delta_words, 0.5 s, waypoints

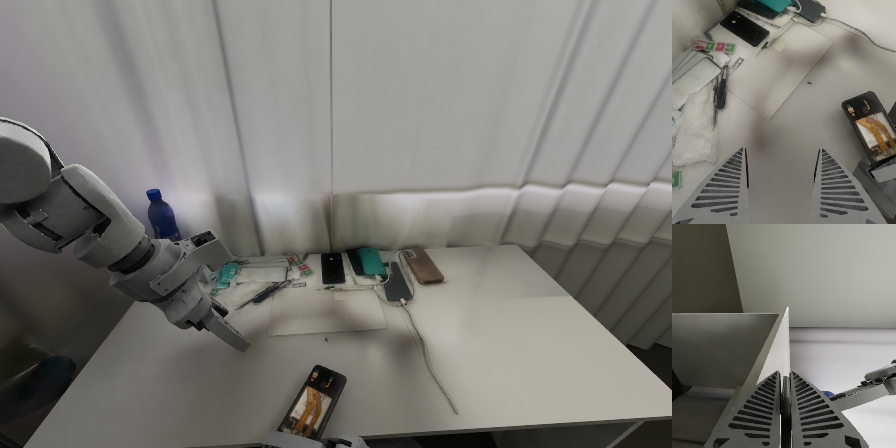R -106 546 196, -93 14 34, -13 -99 4, 11. L -204 452 349, 28 93 24, 66 0 -75, 91. Base. Camera 588, 0 52 85, 100 0 0

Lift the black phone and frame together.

R right 71 up 86 away 59 tipnear 27 cw 5 tipleft 20 close 11 L right 0 open 2 B500500500
